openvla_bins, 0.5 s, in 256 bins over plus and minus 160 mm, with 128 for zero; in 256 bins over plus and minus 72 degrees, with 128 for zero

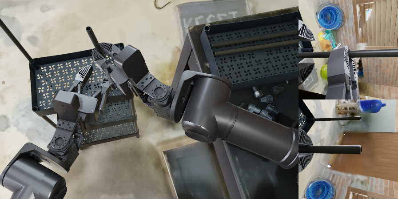R -125 -122 720, -68 -54 49, 68 -71 17, 13. L -137 -75 769, 25 -81 53, 97 24 -9, 42. Camera 1467, 0 -35 -94

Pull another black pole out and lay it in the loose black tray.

201 98 84 127 167 84 0 65 133 144 127 127 120 114
